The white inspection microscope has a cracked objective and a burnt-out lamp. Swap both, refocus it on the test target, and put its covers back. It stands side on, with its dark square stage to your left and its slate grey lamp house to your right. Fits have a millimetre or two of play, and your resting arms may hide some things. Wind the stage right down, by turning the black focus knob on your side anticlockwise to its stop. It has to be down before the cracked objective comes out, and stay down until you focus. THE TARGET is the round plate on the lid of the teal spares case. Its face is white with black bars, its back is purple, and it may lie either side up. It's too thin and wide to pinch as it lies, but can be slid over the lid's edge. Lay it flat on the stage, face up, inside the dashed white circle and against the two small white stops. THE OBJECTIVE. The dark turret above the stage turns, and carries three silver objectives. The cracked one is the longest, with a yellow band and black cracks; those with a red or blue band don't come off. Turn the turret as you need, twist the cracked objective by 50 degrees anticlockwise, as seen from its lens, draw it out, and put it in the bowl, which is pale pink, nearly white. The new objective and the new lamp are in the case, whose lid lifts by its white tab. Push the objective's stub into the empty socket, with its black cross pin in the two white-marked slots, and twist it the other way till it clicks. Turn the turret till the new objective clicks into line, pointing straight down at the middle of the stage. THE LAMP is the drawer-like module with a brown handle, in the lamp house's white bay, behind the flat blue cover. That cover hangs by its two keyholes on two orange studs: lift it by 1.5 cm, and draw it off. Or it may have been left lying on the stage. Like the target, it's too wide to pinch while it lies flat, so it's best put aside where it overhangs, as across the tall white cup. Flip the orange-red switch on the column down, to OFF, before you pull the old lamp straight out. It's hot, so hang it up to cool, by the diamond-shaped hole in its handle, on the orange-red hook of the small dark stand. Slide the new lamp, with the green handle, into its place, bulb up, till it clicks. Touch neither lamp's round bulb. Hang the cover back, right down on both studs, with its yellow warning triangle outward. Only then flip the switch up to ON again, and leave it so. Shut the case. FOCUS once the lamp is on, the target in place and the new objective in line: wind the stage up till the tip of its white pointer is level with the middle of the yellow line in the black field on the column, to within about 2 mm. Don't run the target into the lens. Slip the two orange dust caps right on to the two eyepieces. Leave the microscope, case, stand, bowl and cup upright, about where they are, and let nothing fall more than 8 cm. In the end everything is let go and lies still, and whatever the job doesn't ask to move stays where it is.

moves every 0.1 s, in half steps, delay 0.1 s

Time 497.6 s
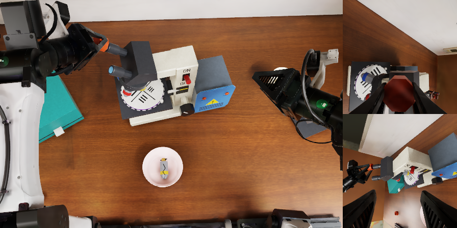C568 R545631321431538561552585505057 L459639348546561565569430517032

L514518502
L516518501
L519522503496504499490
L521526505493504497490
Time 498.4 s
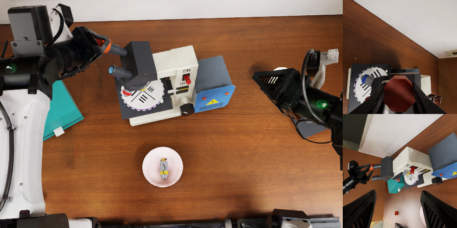C568 R545631321431538561552585505057 L460640348542560568570431517032

L527534506489508494490
L527534506489510494490
L528534508489510494490
L527534506489510494490
L527534506489510494490
L528532508489510494490
L527532506491508493490
L527532506491508495490
L527532506489510496490
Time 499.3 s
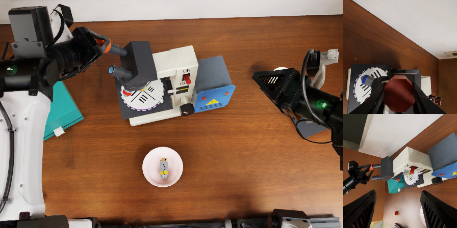C568 R545631321431538561552585505057 L460640348542560569570431517032

L527532506489510496490
L528532508491510495490
L500500500500500500490
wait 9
L498498500498504498490
L494496499493506497490
L489490498491508495490
L484480501495508495490
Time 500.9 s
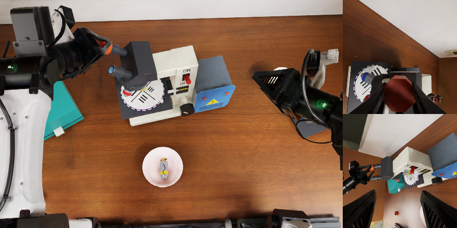C568 R545631321431538561552585505057 L461641348543562566570431519032

L488478500499508496490
L488478500504506497490
L490482500506504499490
L492484501506502499490
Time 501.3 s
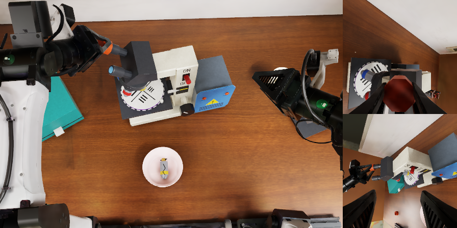C568 R545631321431538561552585505057 L461641348545564562570431520032

L494486501506502499490
L496490501506502497490
L494490501
L492492499
L490490500
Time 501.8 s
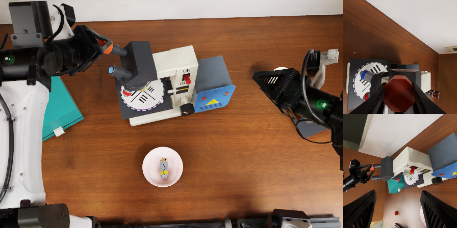C568 R545631321431538561552585505057 L461641348546563562569431519032

L490490500
L489490498
L490490500
L494490499
L495490497
L496490499
L496490499
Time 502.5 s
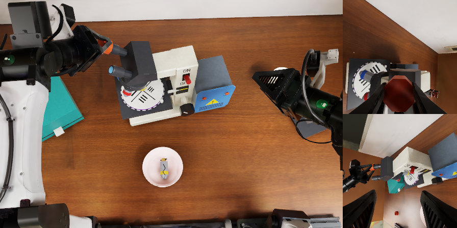C568 R545631321431538561552585505057 L461641348547562562569430519032

L496492499
L498492498
L498492498
L498492498
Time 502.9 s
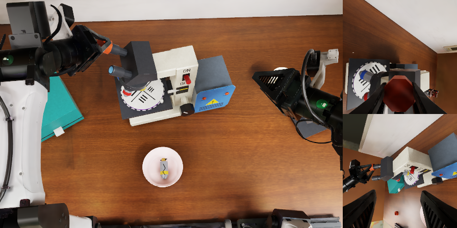C568 R545631321431538561552585505057 L461641348547562563568429518032

L498492498
L498494498
L500494500
L500496500
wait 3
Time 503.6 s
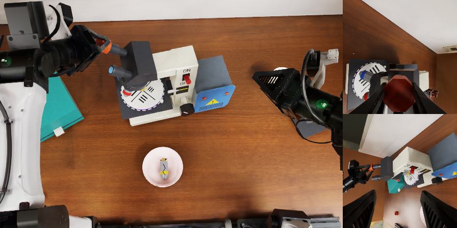C568 R545631321431538561552585505057 L461640348547561563569429517032

hold
L498502502
L494502503498498502490
L494502503
L494502503
L494502503
L494502503
L494502503
L494502503
L494502503
L496504503
L496508503
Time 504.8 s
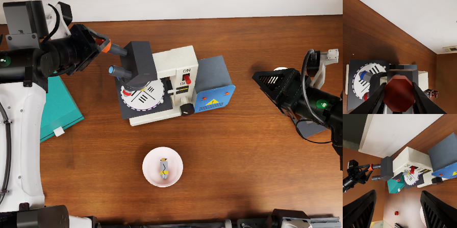C568 R545631321431538561552585505057 L460639348547561564569430517032

L496508503
L498506502
L498506502
L498506502
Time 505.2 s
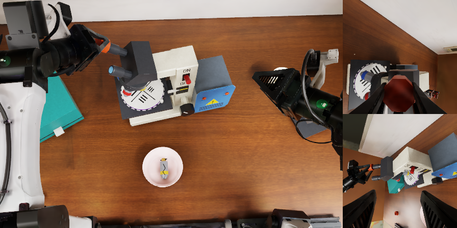C568 R545631321431538561552585505057 L460639348546562564569430518032

L498506502
L498508502
L496510503
L496510503
L498510502
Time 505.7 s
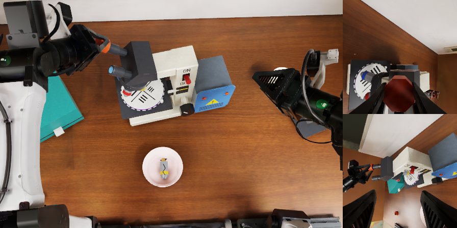C568 R545631321431538561552585505057 L460639348546562564569430518032

L500510502
L503512504
L505514503
L507516503
L510520500
L514524500
L512526498
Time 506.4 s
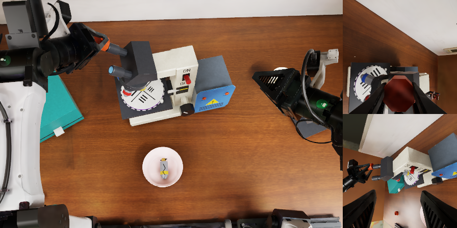C568 R545631321431538561552585505057 L459639349545561565570430517032

L510522496
L510520496
L510518496
L510518496
L510518496
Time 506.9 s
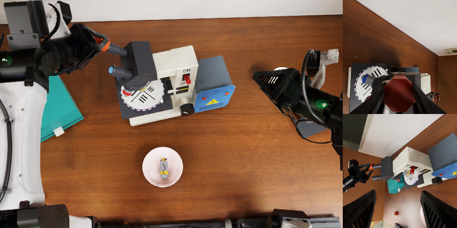C568 R545631321431538561552585505057 L459640349545561565570431517032

L509516494
L509516494
L509514494
L509514494
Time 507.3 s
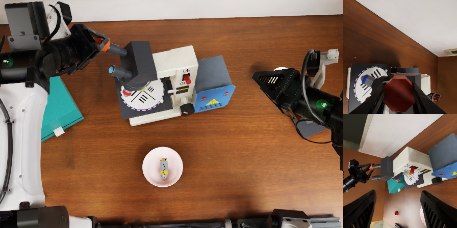C568 R545631321431538561552585505057 L459640350545561566569430517032

L509514494
L509514494
L508512497
L508512497
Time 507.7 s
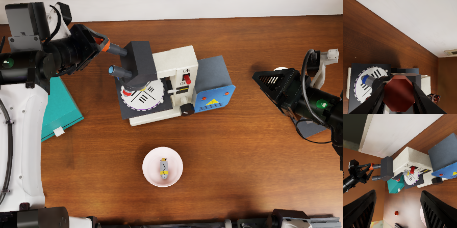C568 R545631321431538561552585505057 L459640349544561566569430518032

L510512496
L510512496
L508512497
L508512497
L510512496
L508512497
L508512497
L507510493498502500490
L506508489500500500490
L506508487502498500490
L506506487502496500490
L508504487
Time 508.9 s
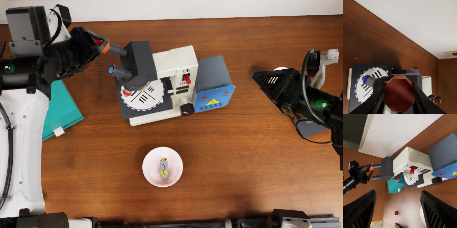C568 R545631321431538561552585505057 L459640348542560568570430518032

L508504489
L511502492
L511502492
L511504494
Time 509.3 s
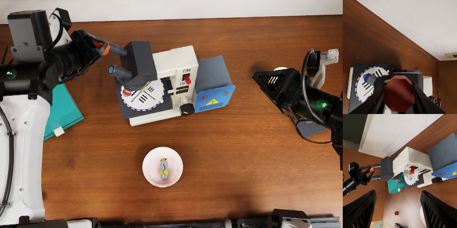C568 R545631321431538561552585505057 L459641347540560569569431519032

L513504496
L514508498498506498490
L516510499498506498490
L519512503498508498490
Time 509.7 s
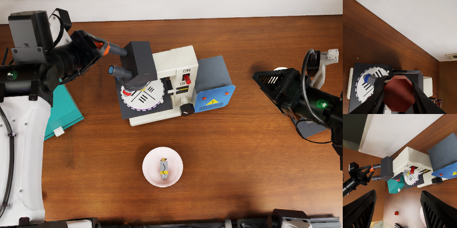C568 R545631321431538561552585505057 L459641347540560570569431520032

L519514505495510497490
L519514505495510497490
L519512505495510497490
L519512505495510497490
L519512505495510497490
L519512505495510497490
L519512505495510497490
L519512505495510497490
L519512505495510497490
L519512505495510497490
L519512505495510497490
L519512505495510497490
L519512505495510497490
L519512505495510497490
L511504502495508497490
L502496500496508499490
L498488498502504500490
L493482497508500501490
L491482495512494502490
L487480492517490503490
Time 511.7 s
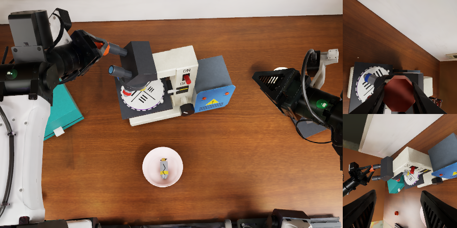C568 R545631321431538561552585505057 L459641347540560570569431520032

L487480492517486503490
L487478494517484503490
L489478498513486504490
L491480497509490503490
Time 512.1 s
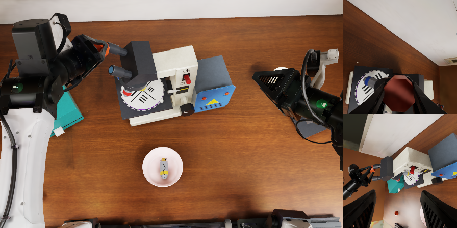C568 R545631321431538561552585505057 L459641346535555575569430519032

L494484501509494503490
L496486501508496501490
L498488502506496501490
L500488502
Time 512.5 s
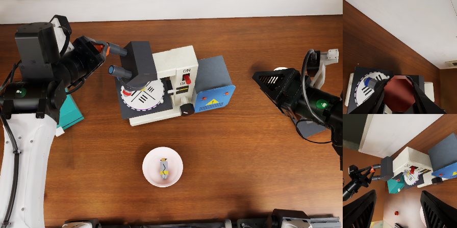C568 R545631321431538561552585505057 L459641346533554577569431519032

L500488502
L500488502
L500488502
L500488502
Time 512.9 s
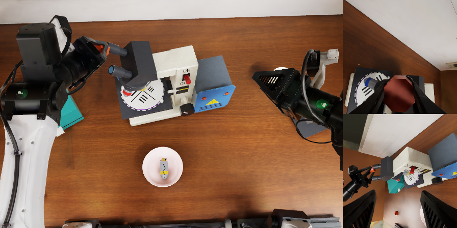C568 R545631321431538561552585505057 L459641346531555578569431520032

L500488502
L500490502
L498490502
L498492500
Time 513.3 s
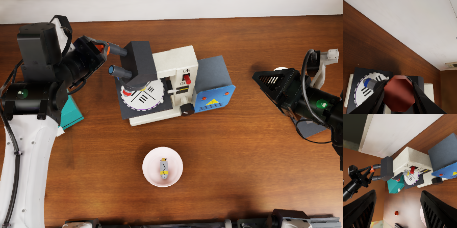C568 R545631321431538561552585505057 L459641346532554578569431520032

L498492500
L498492500
L498492500
L498492500
L498492500
L498492500
L496492501
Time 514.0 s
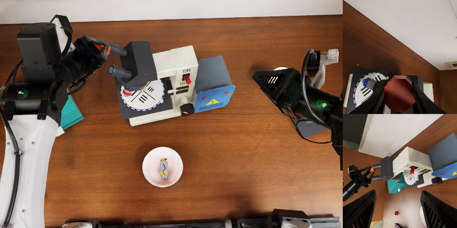C568 R545631321431538561552585505057 L459641346532554578569430519032

L496494501
L496494501
L499494504
L499496506504498501490
L499496508
L499502508
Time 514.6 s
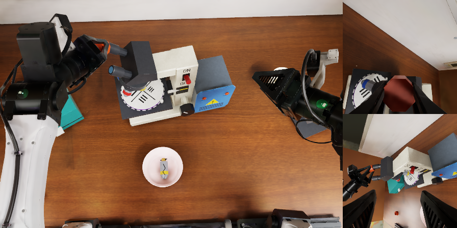C568 R545631321431538561552585505057 L459640347533552579569430518032

L501508508
L502510510
L500512512
L500514512
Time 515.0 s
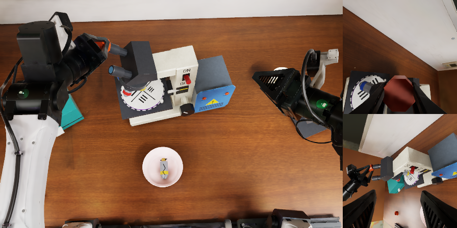C568 R545631321431538561552585505057 L460639347533551580569430516032

L500516512
L502516512
L504518512496498501490
L506520513494500499490
L506520513494500499490
L506520513494500499490
L506520513494500499490
L506520513
L506520513
L506520513494500499490
L506520511
L506518511
L506520511
L506520511
L506520511
L506520511
L506520511
L503518508
L501518504494500499490
L498518502
L498520500
L496520501
L496522501
L496522503
L500524502494500499490
L503524506494500499490
L503524508494500499490
L504524510492502499490
L508524511492502499490
L508524511492502499490
L506522511492502499490
L506522511492502499490
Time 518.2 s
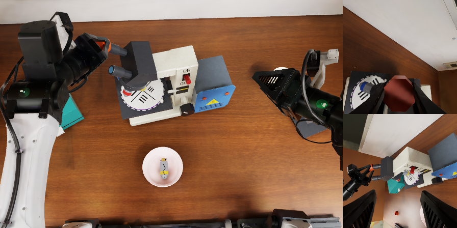C568 R545631321431538561552585505057 L460639348533552579569430517032

L506522511494502499490
L508520511494502499490
L508522511494502499490
L506522511494502499490
L506522511494502499490
L508522509494502499490
L508522511494502499490
L508522511494502499490
L506522511494502499490
L506522511494502499490
L503520508494502499490
L499520504494502499490
L496520503494502499490
L494522501494502499490
L494522501494502499490
L496524501494504499490
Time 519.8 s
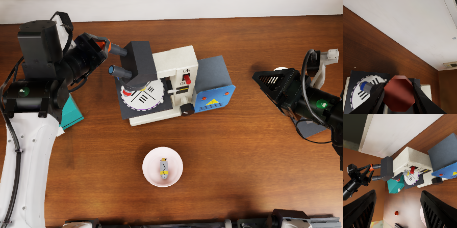C568 R545631321431538561552585505057 L460639348533552579569430517032

L496526501494504499490
L496526501494502499490
L498526502492504499490
L503528504490504500490
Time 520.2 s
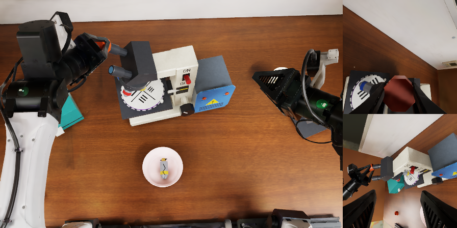C568 R545631321431538561552585505057 L460640348534552579569429516032

L507526505490506500490
L510524509490506500490
L503514508492502501490
L495510505495498505490
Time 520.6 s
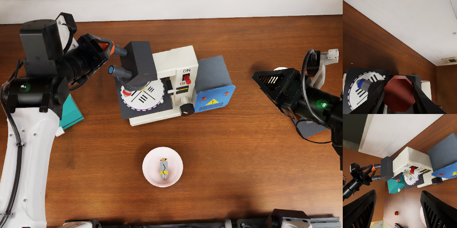C568 R545631321431538561552585505057 L462642348538553575568428516032

L493510505497498505490
L493508505497498505490
L493508505497498505490
L493508505497496505490
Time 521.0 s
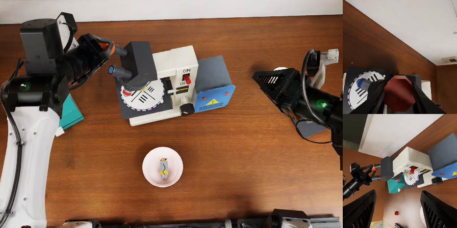C568 R545631321431538561552585505057 L462642348538554575568428517032

L493508505
L492508503
L492506503
L492506503
L492506503
L492506503
L492506503
L494506503
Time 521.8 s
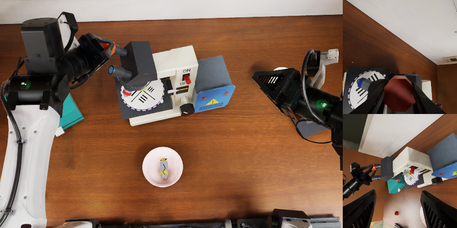C568 R545631321431538561552585505057 L462642348538555574568429517032

L494506503
L494506503
L494504503
L496506503
L496506503
L496504503
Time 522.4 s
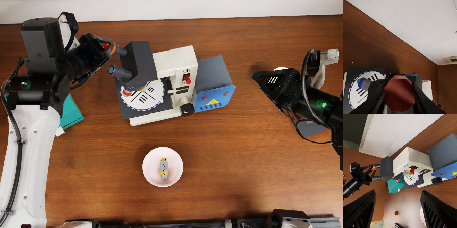C568 R545631321431538561552585505057 L462642348538555574569429517032

L496506503
L496504503
L496504503
L496504503
L500506502494504501490
L504506501490508500490
L509508503488512500490
L511508502488516498490
L511506502491514495490
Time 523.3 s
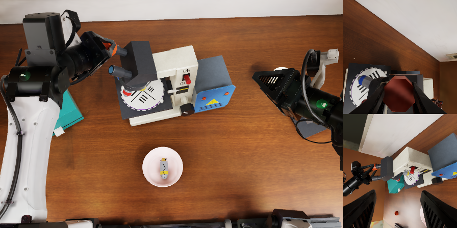C568 R545631321431538561552585505057 L463643349540560569570431519032

L511508502493514495490
L514510502495510493490
L517514503497508494490
L517514503497508492490
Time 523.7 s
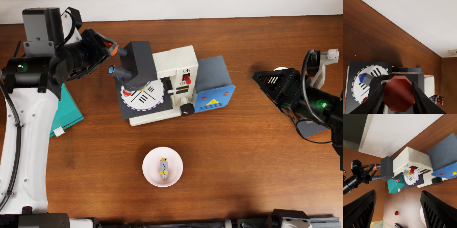C568 R545631321431538561552585505057 L463643349541563566571432519032

L514514502497508492490
L512514502497506492490
L512514502497506492490
L512514502497506492490
L512514502497506492490
L514514502497508492490
L514514502497508492490
L514514502497508492490
L514514502497508492490
L514514502497508492490
L514514502497508492490
L514514502497508492490
L514514502497508492519
L514514502497508492519
L516510499499508492512
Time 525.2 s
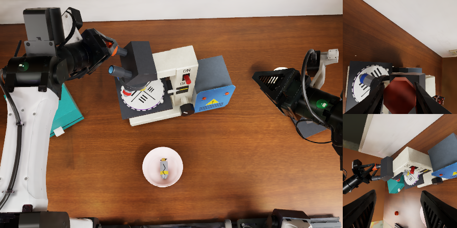C568 R545631321431538561552585505057 L463646350541564565571433521043

L514488490505506493500
L512484486503504495500
L510484486503504495500
L508482487
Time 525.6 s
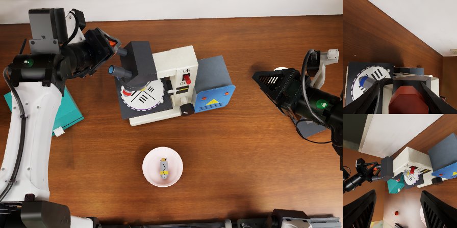C568 R545631321431538561552585505057 L464648351543564564571432520049

L506482489
L505484491
L501492496
L493492495500498502500
